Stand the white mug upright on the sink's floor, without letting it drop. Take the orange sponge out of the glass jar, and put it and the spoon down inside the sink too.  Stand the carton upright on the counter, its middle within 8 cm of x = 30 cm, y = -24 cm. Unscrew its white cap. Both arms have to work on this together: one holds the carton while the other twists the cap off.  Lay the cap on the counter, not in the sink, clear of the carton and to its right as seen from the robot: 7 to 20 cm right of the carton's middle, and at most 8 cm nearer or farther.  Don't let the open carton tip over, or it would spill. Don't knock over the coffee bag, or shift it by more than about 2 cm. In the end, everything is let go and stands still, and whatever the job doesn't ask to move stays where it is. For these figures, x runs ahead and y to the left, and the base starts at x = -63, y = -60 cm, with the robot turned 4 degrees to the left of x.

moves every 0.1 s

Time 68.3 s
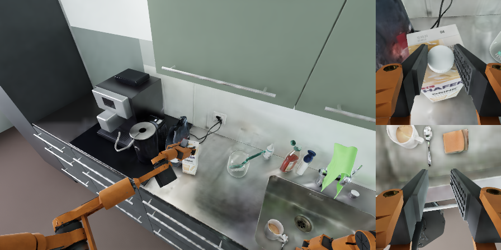C541 R614706297510598515580501440027e610647211 L502675406534561571588505453031e417633295 E500541

L501498500
hold
hold
hold
L503490483
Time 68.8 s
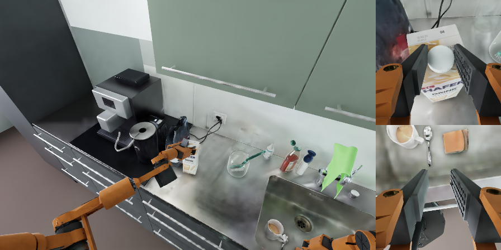C541 R614706297510598515580501440027e610647211 L502674405535561571588505453031e417633294 E500541

L507479466
L506485470500499499490
L503493482500498500490
L502496487500497500490
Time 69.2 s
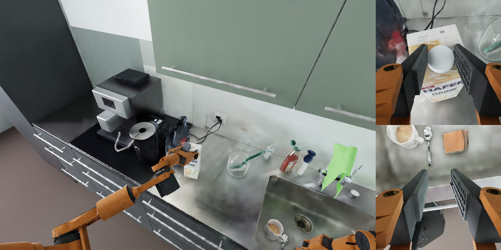C541 R614706297510598515580501440027e610647211 L504669395533561572589506454031e417637289 E500541

L502495487e511508485
L502495486501497500490e511508484
L503495486500497499490
L502495488501498500490
